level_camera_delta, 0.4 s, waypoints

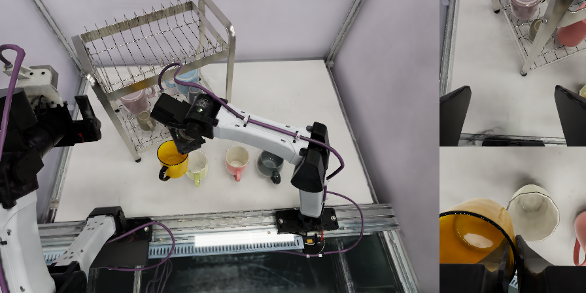R -101 654 344, -30 88 35, 87 10 48, 6. L -337 490 324, -9 52 85, 100 0 10, 90. Camera 857, 0 88 47, 100 0 0

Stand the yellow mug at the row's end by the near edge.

R413582535516445499494 L500500500500500500501
